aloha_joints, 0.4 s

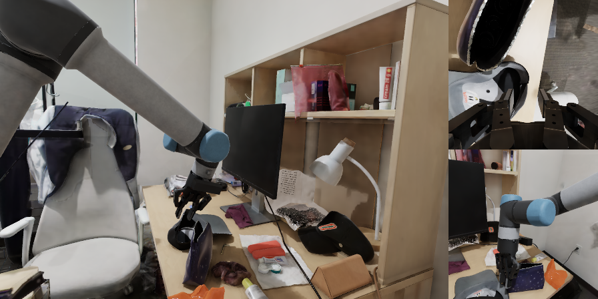R joints -179 -63 99 -110 -73 96, 541 214 114, -25 28 -92, -95 9 29, 34. Camera 223 -489 431, 55 82 -12, 83 -55 3
[-3.126, -1.103, 1.726, -1.927, -1.277, 1.683, 0.40]

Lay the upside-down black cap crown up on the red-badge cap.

[-3.063, -1.054, 1.753, -2.001, -1.378, 1.740, 0.40]
